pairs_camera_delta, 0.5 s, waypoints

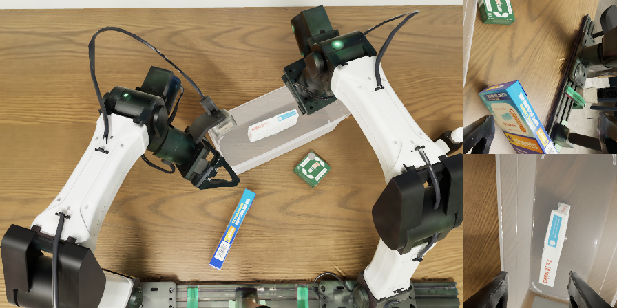R 142 -124 822, -10 10 99, 48 88 -4, 40. L -12 32 718, 75 40 52, 37 39 -84, 70. Camera 900, 0 -32 -95

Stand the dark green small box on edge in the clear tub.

R: position x=+47 y=+66 z=-44 rotation rx=+7.1 ry=-10.6 rz=-33.3 grip=-1 | L: position x=+0 y=+0 z=+0 grip=+1
